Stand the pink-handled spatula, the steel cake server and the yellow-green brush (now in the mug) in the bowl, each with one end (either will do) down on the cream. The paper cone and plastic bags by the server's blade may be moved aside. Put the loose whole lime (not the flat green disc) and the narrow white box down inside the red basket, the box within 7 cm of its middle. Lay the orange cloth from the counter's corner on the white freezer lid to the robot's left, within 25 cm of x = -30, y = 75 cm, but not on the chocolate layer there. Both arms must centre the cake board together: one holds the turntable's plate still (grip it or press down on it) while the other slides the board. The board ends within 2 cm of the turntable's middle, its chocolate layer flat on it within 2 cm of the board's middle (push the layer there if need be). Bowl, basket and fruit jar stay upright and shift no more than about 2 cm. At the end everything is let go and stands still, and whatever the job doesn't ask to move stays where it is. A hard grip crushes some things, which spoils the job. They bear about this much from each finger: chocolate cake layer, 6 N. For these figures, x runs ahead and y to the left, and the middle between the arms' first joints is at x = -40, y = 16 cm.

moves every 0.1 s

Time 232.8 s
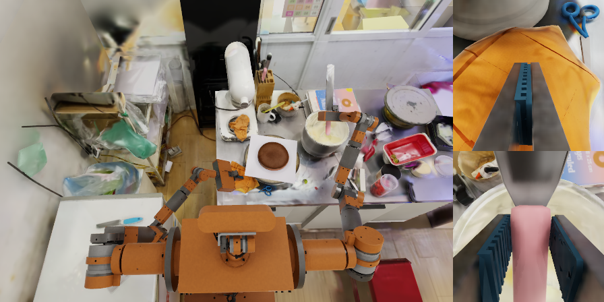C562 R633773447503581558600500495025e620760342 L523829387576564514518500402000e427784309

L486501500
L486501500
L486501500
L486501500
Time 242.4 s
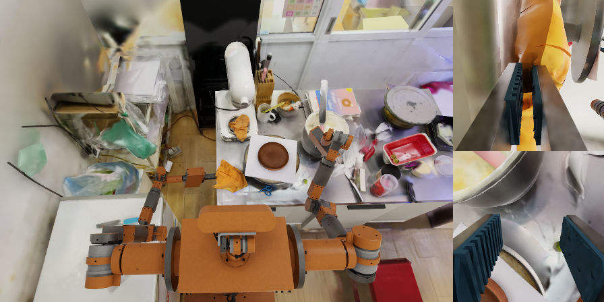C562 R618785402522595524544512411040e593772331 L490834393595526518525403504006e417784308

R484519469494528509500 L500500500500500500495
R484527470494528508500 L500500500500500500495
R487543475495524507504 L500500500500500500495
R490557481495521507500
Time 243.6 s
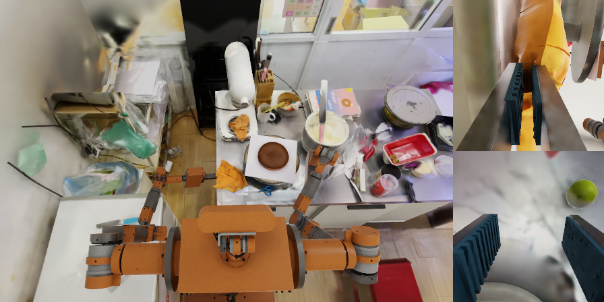C562 R610825385510599498479500402043e578778317 L490834393595526518525403504006e417784308

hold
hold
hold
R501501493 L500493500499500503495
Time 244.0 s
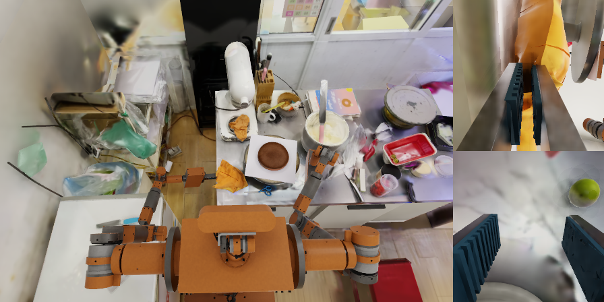C562 R611825384510599499479501402043e578779316 L490834393595527518526404505006e417784307

R502501485 L500485500498499507495
R503502476499500499500 L501480499498500510495
R504502470 L502479498498500511495
R503502475 L502476500499500511495
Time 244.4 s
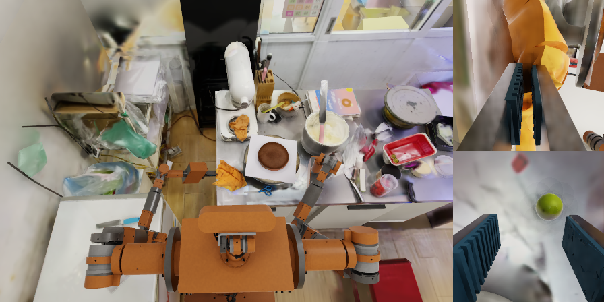C562 R612825374511599498479500402043e578782309 L490825393589542517541409508006e417786303

R502502481 L503475499498500511495
R501501490 L505472500498500512495
R500500497 L506469501498500512495
L507468501499500512495
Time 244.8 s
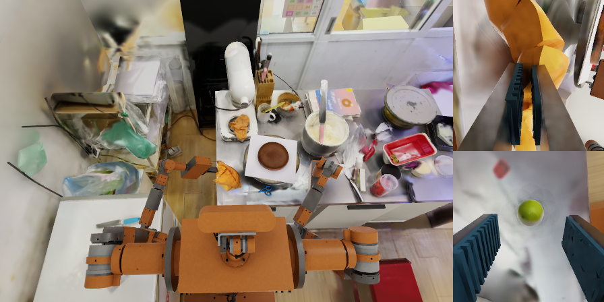C562 R612826371511599498479500402043e577783306 L491814393579559515558419512006e418785306

L507468501499501512495
L507471501499501510495
L506476502499500509495
L504487501499500505496
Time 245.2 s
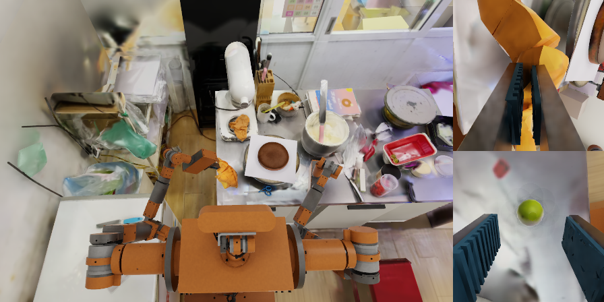C562 R612826371511599498479500402043e577783306 L494803393570570513569429514006e422782314

L502495501
hold
hold
hold
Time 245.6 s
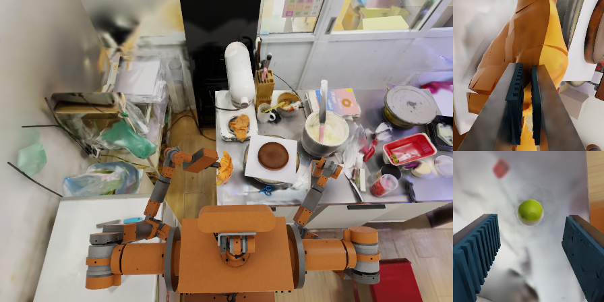C562 R612826371511599498479500402043e577783306 L494802393570570513569429513006e422781315

hold
hold
hold
hold
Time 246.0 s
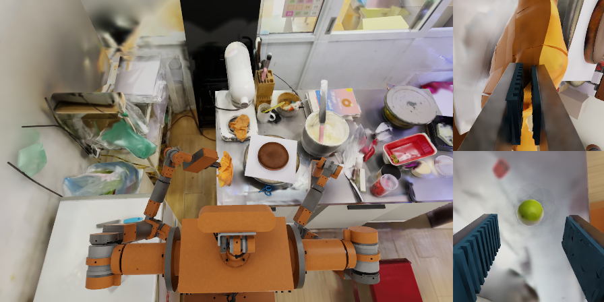C562 R612826371511599498479500402043e577783306 L494802393570570513569429513005e422781315

hold
hold
hold
hold
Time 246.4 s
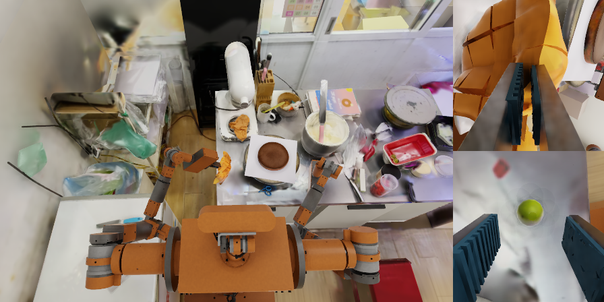C562 R612826371511599498479500402043e577783306 L494802393570570513569429513005e422781315

hold
hold
hold
hold
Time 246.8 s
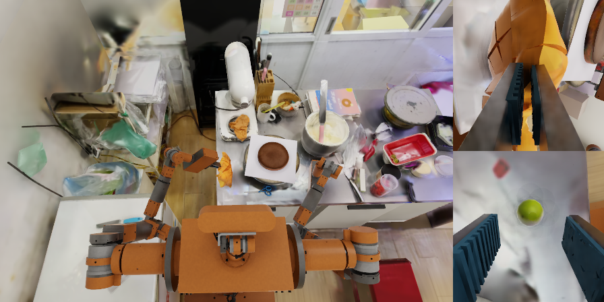C562 R612826371511599498479500402043e577783306 L494802393570570513569429513005e422781315

hold
hold
hold
hold
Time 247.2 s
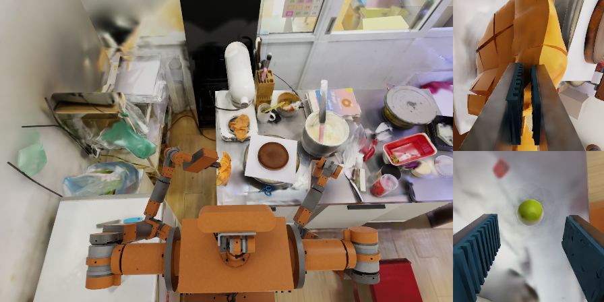C562 R612826371511599498479500402043e577783306 L494802393570570513569429513005e422781315

hold
hold
hold
hold
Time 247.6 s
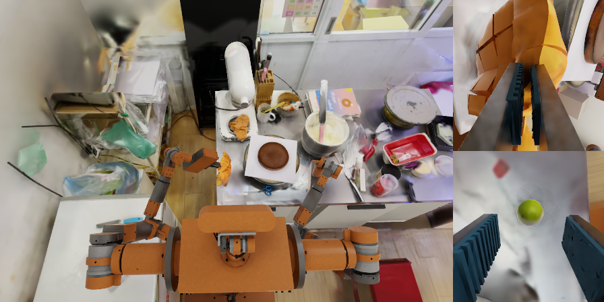C562 R612826371511599498479500402043e577783306 L494802393570570513569429513005e422781315

hold
hold
hold
hold
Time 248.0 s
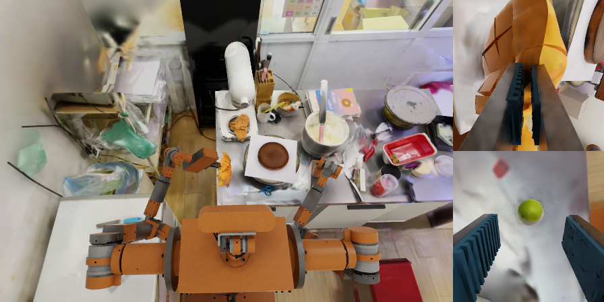C562 R612826371511599498479500402043e577783306 L494802393570570513569429513005e422781315

hold
hold
hold
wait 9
R501510500 L492490499500498500496
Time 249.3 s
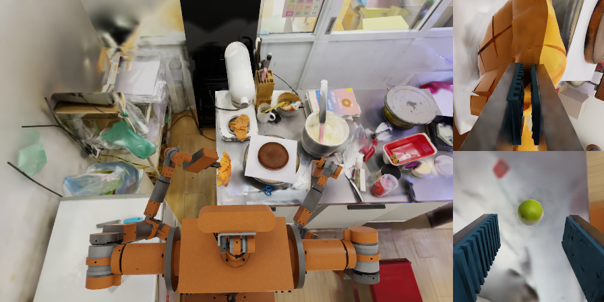C562 R613826371511599498479501402043e577783305 L494801393570571513569429514005e422781315

R502521500500499501500 L484480499500496500496
R502526499 L475471499501493500496
R503527499 L468465498501492500496
R502520498 L459467496501490499496
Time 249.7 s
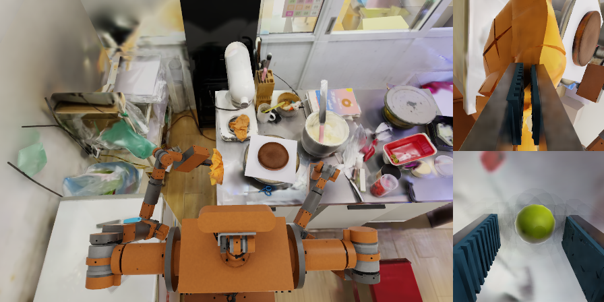C562 R613836371510600498481500402043e578784303 L482789391568571521568429521005e418782313

R501514498 L452472494501488499496
R501507499500500500476 L443483492501486500496
R500502499500500500476 L436492490501485500496
R500501500500500500485 L434496488500484499496
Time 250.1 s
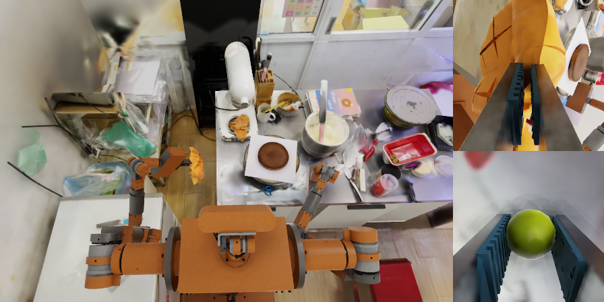C562 R613839371510600498481500402026e578784302 L456782387562570536561428534005e410785305

R500500500500500500494 L434496488500484499496
R500500500500500500494 L433497488501484500496
R500500500500500500494 L433497488501484500496
R500500500500500500504 L434497486500484499496
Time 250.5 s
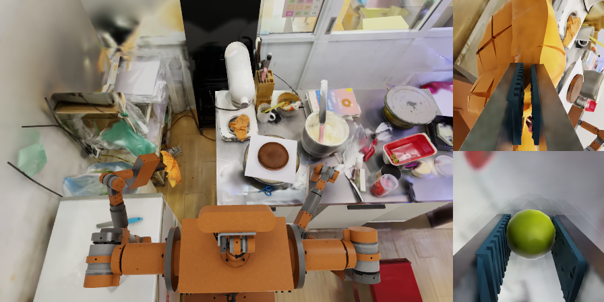C562 R613839371510600498481500402026e578784302 L427780382552568551550427547005e400787293

L433497485500483500496e475500471
L433498483500483500496e477500468
L434499480500483500496
L435500476501481500496
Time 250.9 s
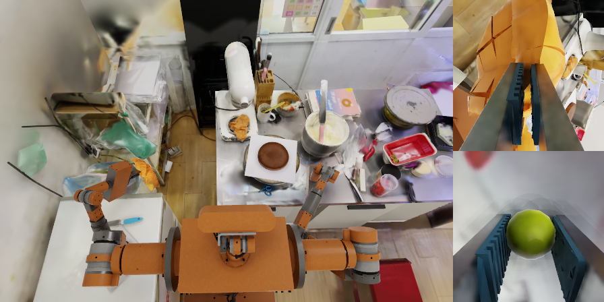C562 R613839371510600498481500402026e578784302 L398779373538568563535427559005e392787280

L437501474501481500496
L439503470500481500496
L439503468500480500496
L440504466500480500496
